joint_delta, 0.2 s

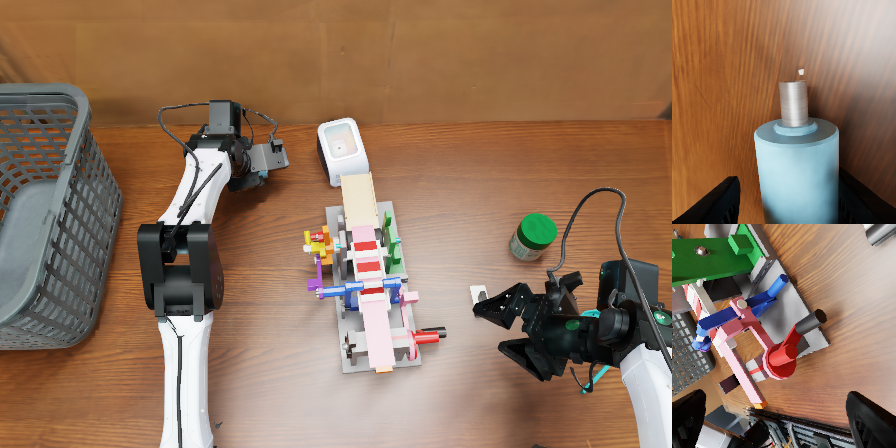R joints -19 64 48 -67 -44 20, 215 -198 175, 32 62 -72, -48 -55 -68, 83. L joints 0 153 134 -43 2 73, 619 227 26, 47 -5 -88, -86 -26 -44, 51. Camera 20 36 866, 48 0 -88, -2 -100 -1

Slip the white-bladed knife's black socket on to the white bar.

R500500500500500500501 L500500503497496502481
